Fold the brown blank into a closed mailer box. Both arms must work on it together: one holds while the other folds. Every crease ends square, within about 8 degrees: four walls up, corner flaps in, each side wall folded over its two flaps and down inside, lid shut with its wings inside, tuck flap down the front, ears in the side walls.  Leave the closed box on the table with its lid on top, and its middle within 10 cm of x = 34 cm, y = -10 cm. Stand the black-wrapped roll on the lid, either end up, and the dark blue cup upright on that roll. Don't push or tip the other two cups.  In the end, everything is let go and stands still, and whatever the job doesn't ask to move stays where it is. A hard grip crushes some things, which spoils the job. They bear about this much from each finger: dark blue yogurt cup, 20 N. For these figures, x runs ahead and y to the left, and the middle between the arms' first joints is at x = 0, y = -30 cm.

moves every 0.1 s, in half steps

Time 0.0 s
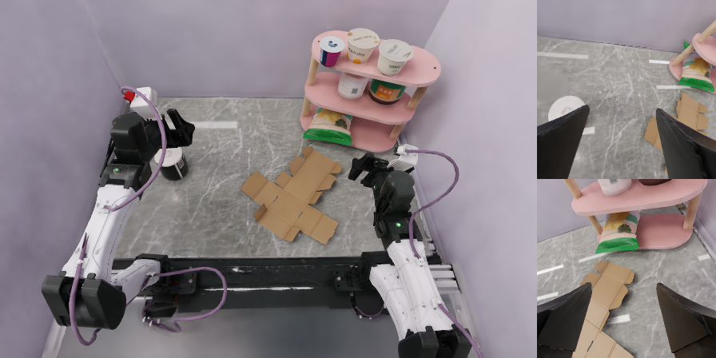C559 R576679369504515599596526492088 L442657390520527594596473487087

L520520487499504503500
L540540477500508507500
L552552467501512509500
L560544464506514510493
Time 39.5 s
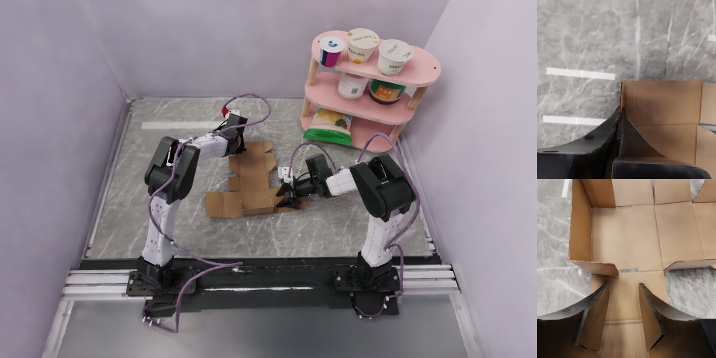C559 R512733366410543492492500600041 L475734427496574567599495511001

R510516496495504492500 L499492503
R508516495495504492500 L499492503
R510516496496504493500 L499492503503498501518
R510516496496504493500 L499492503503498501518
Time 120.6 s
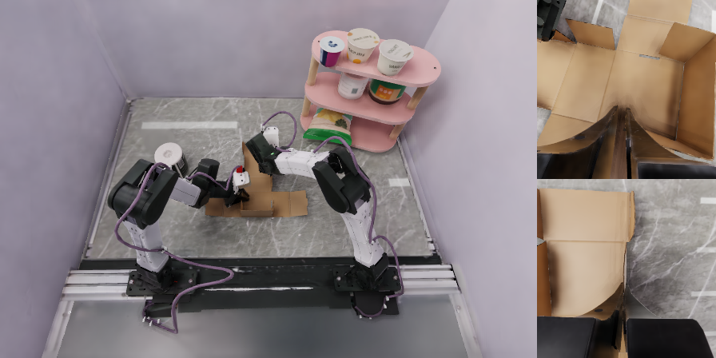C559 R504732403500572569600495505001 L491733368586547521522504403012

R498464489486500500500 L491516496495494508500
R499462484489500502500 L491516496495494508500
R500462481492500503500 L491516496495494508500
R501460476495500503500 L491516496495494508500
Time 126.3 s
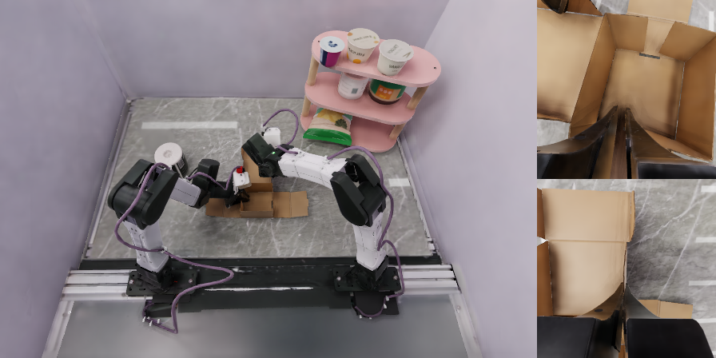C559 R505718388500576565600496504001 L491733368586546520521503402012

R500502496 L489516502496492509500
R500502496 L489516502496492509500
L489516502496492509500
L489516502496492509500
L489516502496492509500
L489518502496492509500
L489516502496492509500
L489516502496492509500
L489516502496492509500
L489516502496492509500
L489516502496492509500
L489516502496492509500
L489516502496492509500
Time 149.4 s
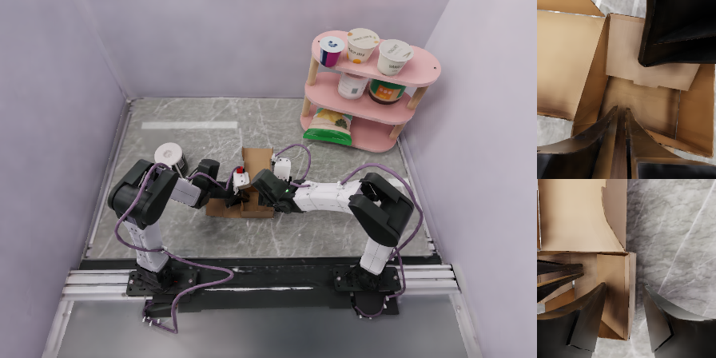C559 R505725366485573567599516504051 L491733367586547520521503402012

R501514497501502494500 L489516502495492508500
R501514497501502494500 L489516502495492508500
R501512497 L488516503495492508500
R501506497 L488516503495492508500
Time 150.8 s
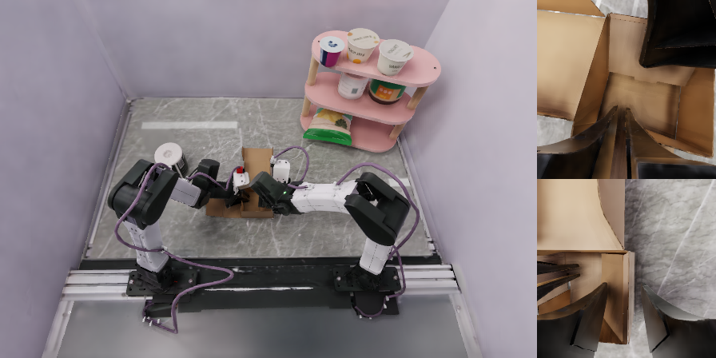C559 R505727365488573567599513503040 L491733367586547520521503402012

R503520501501500490485 L489516502495492508500
R506520501500500488481 L488516503495492508500
R509514504501500487482 L488516503495492508500
R512508504502500485487 L489516502495492508500
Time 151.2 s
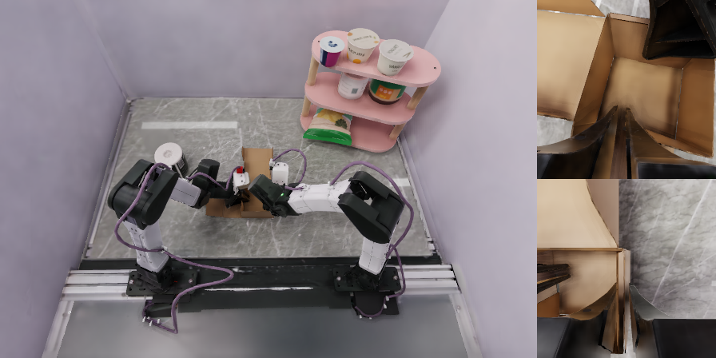C559 R506731365492574567600509503015 L491733367586547520521503402012

R510504505501500487500 L489516502495492508500
R508502505502500489500 L488516503495492508500
R503498505502498492500 L489516502495492508500
R500494504501498494500 L489516502495492508500
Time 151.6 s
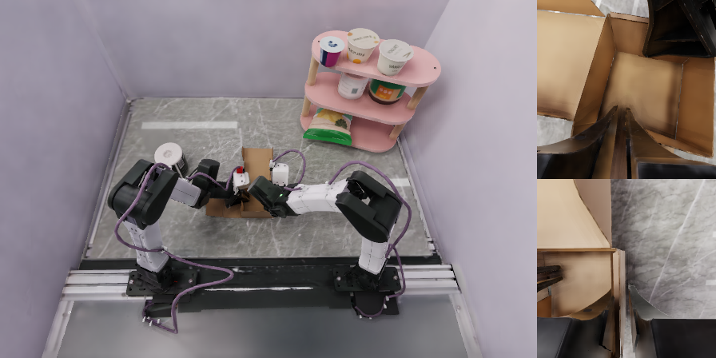C559 R508732365495574567600505502015 L491733367586547520521503402012

R498494504 L489516502495492508500
R500494504501498494485 L488516503496492509500
R500494504500498496485 L489516502495492508500
R502494503501498494492 L488516503495492508500
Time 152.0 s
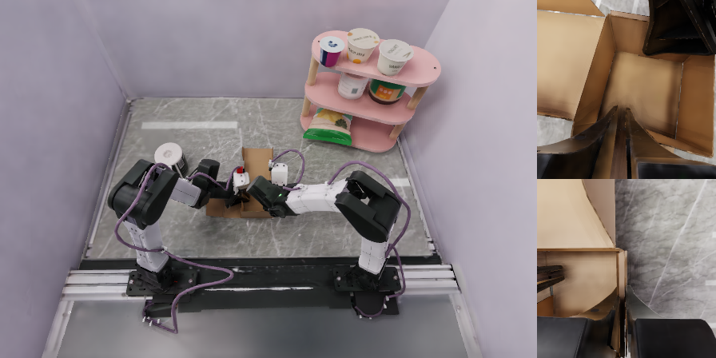C559 R507732365495574567600505502006 L491733367586547520521503402012

R505496504500498496495 L488516503495492508500
R505496504501498497495 L488516503495492508500
R505496504501500497495 L488516503495492508500
R505496504 L488516503495492508500
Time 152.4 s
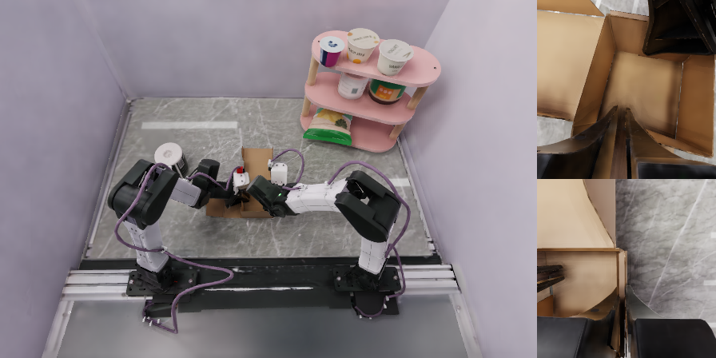C559 R507732365495574567600504503006 L491733367586547520521503402012

R504498502 L488516503495492508500
R504498502 L488516503495492508500
L488516503495492508500
L488516503495492508500
L488516503495492508500
L488516503495492508500
L488516503495492508500
L488516503496492509500
L488516503495492508500
L488516503495492508500
L488516503495492508500
L488516503495492508500
L488516503495492508500
L488516503495492508500
L492500503497494507500
L497486502499498503500
L498476501
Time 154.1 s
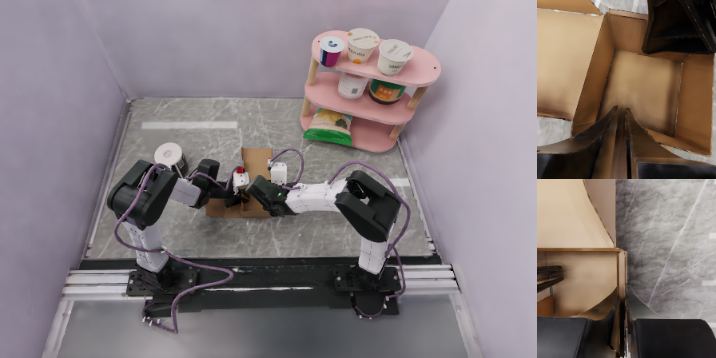C559 R507731365495574567600503504006 L491733367586548519521502402012

L502466503502500499500
L493464507
L483460511507498496500
L459452514510496496495
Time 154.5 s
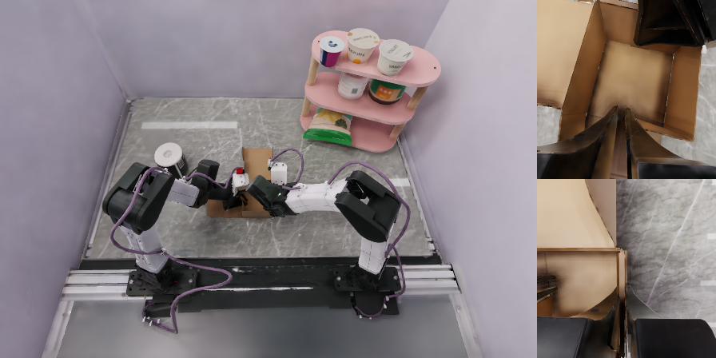C559 R508731365496574567600502503006 L489733363584551516521497402012

L438444514511496495495
R496500498 L431440518515496493500
R494500499 L430432524521498492500
R493500497 L433424529527500490500
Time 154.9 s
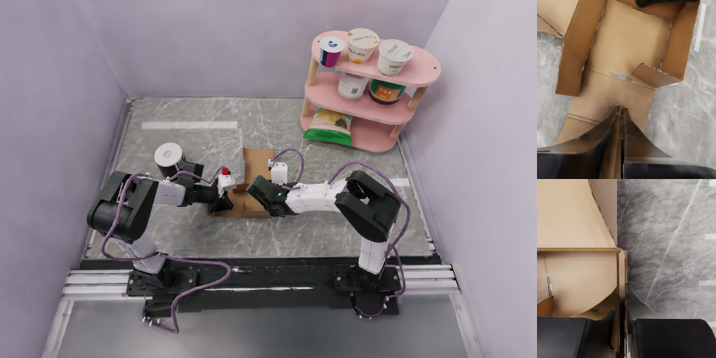C559 R508731365497573568600501503006 L475733360580557516528488405006

R492500498 L443418534532502487500
R492500498 L461422565536502486494
R492500498 L479432587538502485494
R493500497 L496438598540502484500
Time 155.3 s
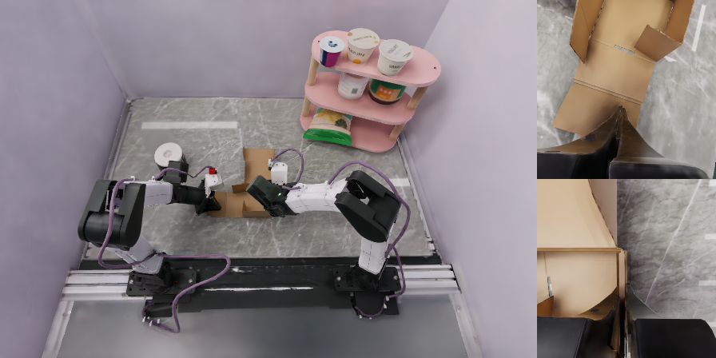C559 R508731365497573568600501503006 L467732359579558517531485406000

R493500497 L507436614542502485500
R493500497 L513436617544502484500
R493500497 L516434618547500484500
R494500499 L517432615547500484500
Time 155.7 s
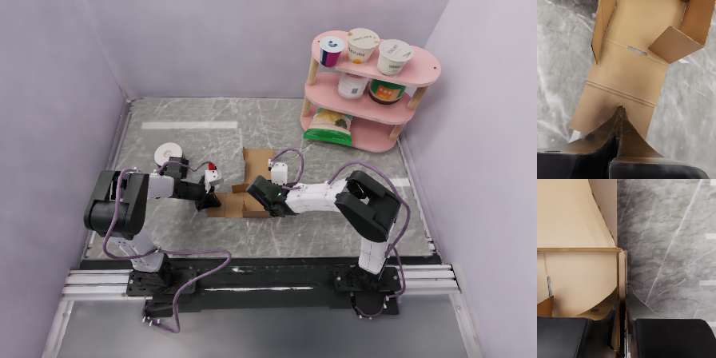C559 R508731365497574568600502503006 L466733362580558516532483407000

R494500499 L516430613549500483500
R494500499 L514430615548498486500
L512432616549498488500
L511434614549496488500
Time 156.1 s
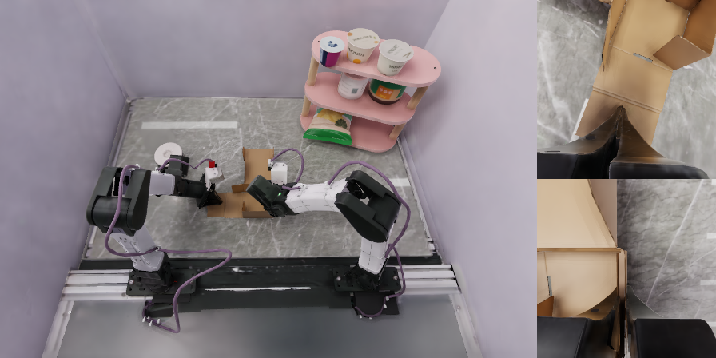C559 R508731365497574567600502503006 L467733365581557517532482407000

L509434615550496489500
L509434611548498490500
L507434607550498492500
L506434603550498492500
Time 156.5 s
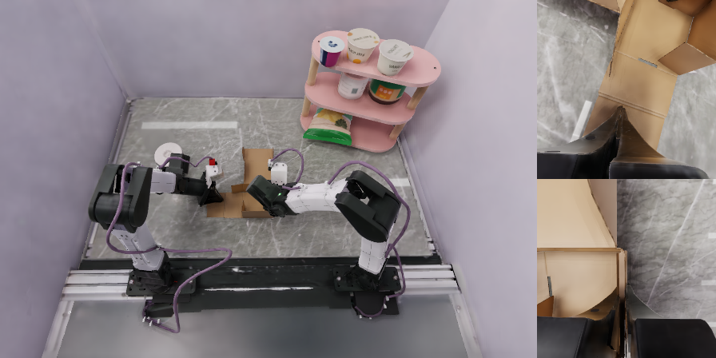C559 R508731365496574567600503503006 L468733367581556517532482407000

L506436598550498492500
L505436597548498493500
L505436594548498493500
R506500501 L505438589545498493500
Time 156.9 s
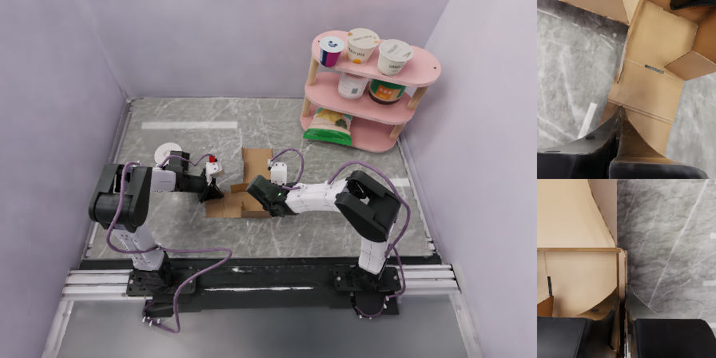C559 R507731365495574567600504503006 L468731371582554521532487406000

R506500501 L504448573539498494500
R504500500 L503460553530500495500
R504500500 L504470536523500495500
R504500500 L503476524518500495500
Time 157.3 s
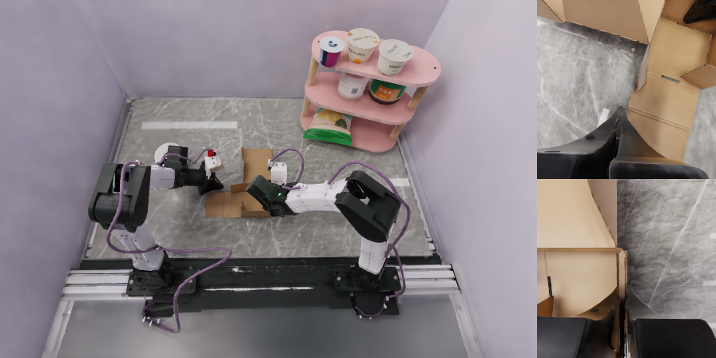C559 R507731365495574567600504503006 L468728378582551527533496406000

R504500500 L504480517514502496500
R504500500 L505486508510502496500
R504500500 L503490501
R504500500 L502494496
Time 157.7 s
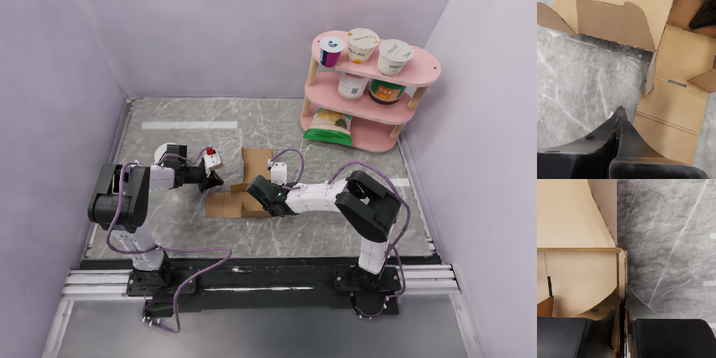C559 R507731365495574567600504503006 L468725380582548530533502406000

R504500500 L503498493
R504502500 L502502492
R504500500 L500506493
L500506493
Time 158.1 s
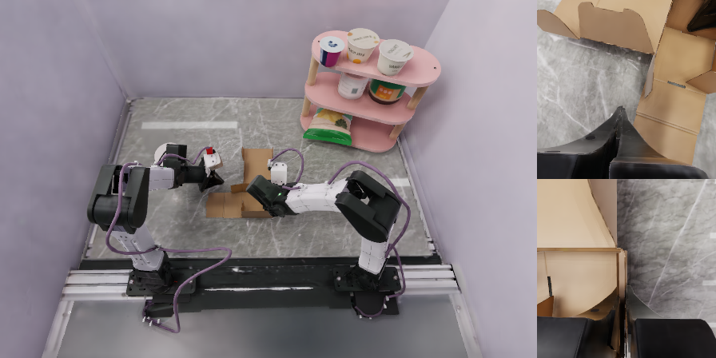C559 R507731365495574567600504503006 L468725380583547530533502406000

L498506494
L498506494
L498506494
L498506494
L501506494
L503506493
L526512488
L548516486
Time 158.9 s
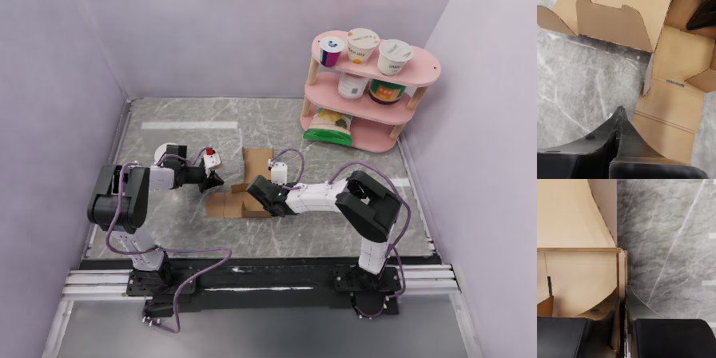C559 R507731365496574567600503503006 L469725379583547529533501405000

L561516485
L568514487
L545510485502494503500
L523508480502490503500
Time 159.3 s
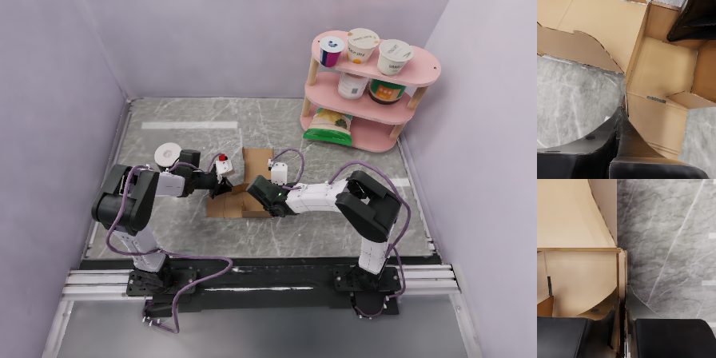C559 R508731365496574567600503503006 L479727373585547525529499404000

L515504476502490503500
L519496478505490504500
L530490488508492502500
L535492495508492502500
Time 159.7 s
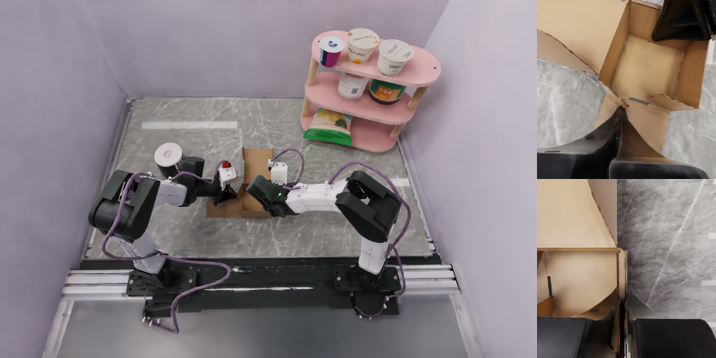C559 R508731365496574567600503503006 L482728367584548525530498405000

L518494505507492503500
L500494512507492503500
L473490517507492503500
L456490516507492503500
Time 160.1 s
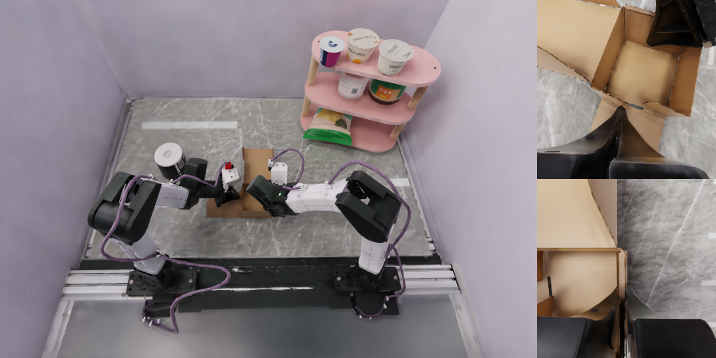C559 R508731365496574567600503503006 L482726367584547527531499405000

L455492512502488503514
L466496503498488501506
L472490494492478498509
L467484493488466496500
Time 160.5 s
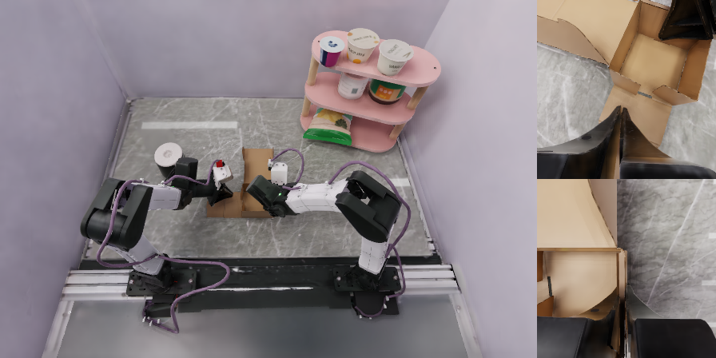C559 R508731365496574567600503503006 L477725367582547532538498407007

L460476497484454494512
L452470510484444494508
L449472516482440495513
L447474517481438493508
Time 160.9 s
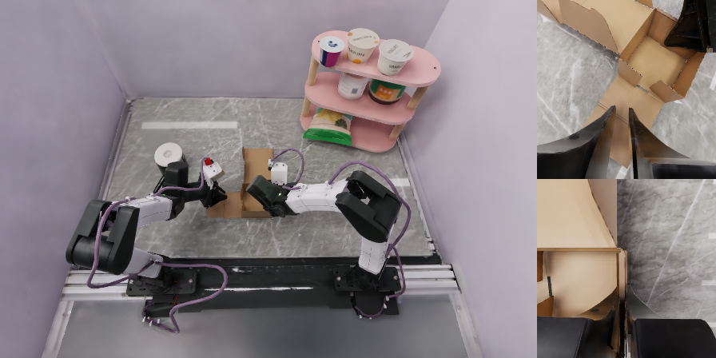C559 R508731365496574567600503503006 L472720366577546544553491416018

L448480515477438493512
L447488510472438494507
L454502506467440493508
L459516503461442491500
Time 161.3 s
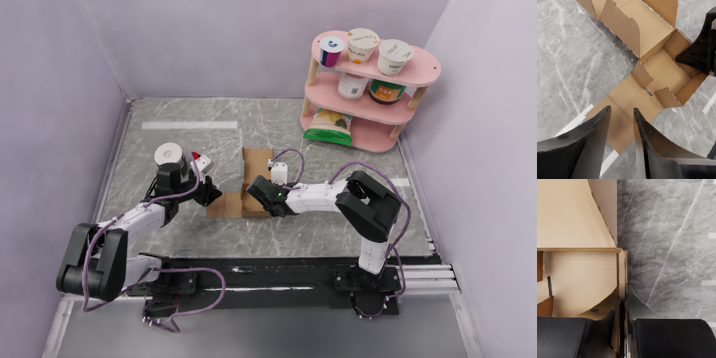C559 R508731365496574567600503503006 L466714368565547559573481435032

L462524500459442491505
L462526500459442491500
L462522500460442490505
L463518502463444490500
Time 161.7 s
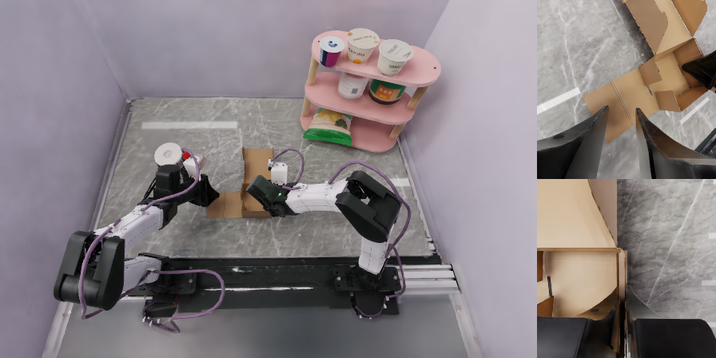C559 R508731365496574567600503503006 L462716368555555563584466457037

L470516505472456494500
L471514507472456494500
L470510509474456493500
L473504510481460496500
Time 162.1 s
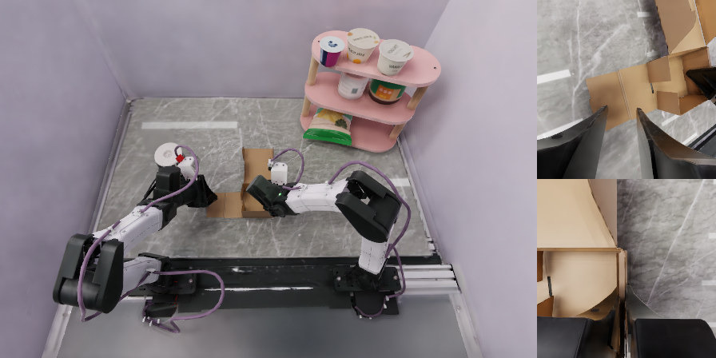C559 R508731365496574567600503503006 L459719367547562563588457477038

L473498513480458494506
L472496516480456494506
L476494518483462496505
L479490523490470499500
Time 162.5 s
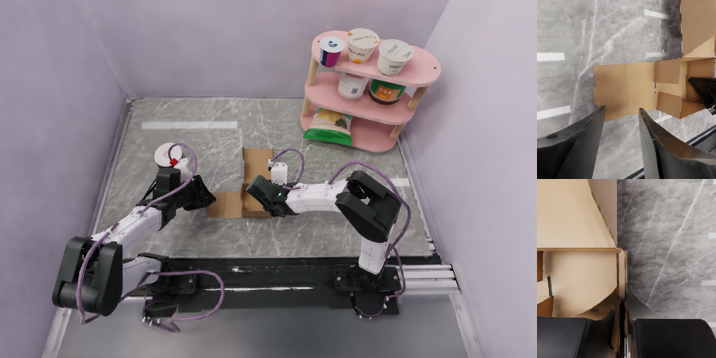C559 R508731365496574567600503503006 L456721365540568561588453495044

L484484527498480501500
L487482527504486502500
L487482527505488504500
L489482528508490505500
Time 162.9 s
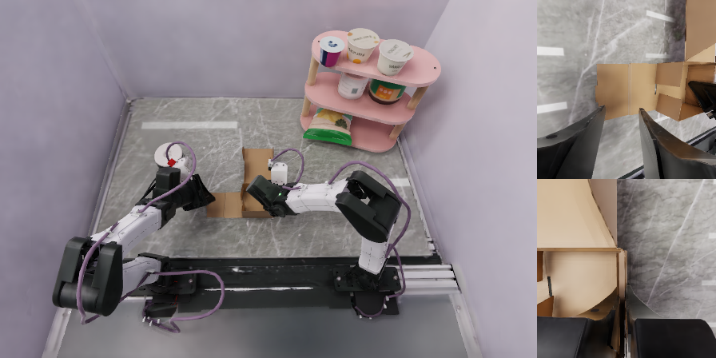C559 R508731365496574567600503503006 L455721366538569561588452500044

L490484525508492505500
L494490516505494504500
L496498509
L499498506
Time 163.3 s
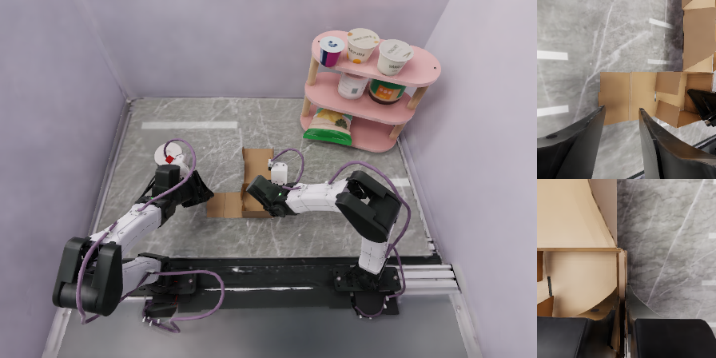C559 R508731365496574567600503503006 L454719369534568564589454502044

hold
hold
hold
hold
hold
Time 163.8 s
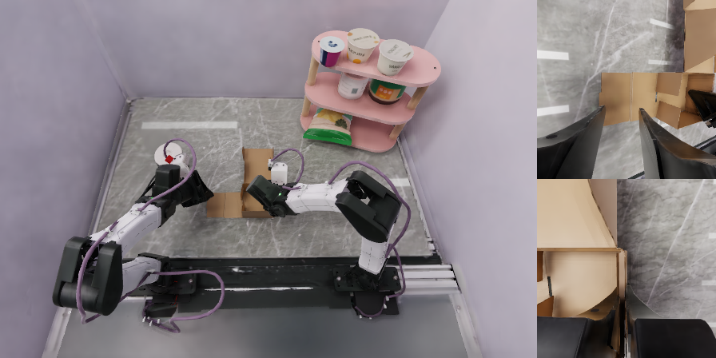C559 R508731365496574567600503503006 L454719369534569564589454502044

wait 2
R500500500500500500514
R500502500500500500513
R500502500500500500511
hold
